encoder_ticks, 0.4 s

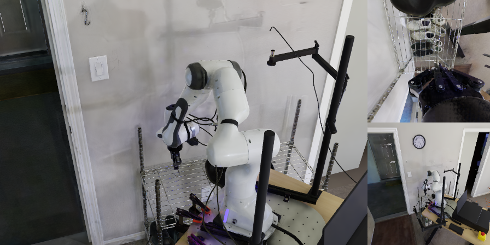R joints -41 56 10 -113 -25 163 -62, 464 -244 -145, -5 5 -100, -78 62 8, 6. Camera -508 1083 1397, 45 -65 -61, -82 -57 0
1579,2681,2164,760,1766,3900,1342,6

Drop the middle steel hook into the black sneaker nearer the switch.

1511,2632,2169,694,1745,3931,1272,0
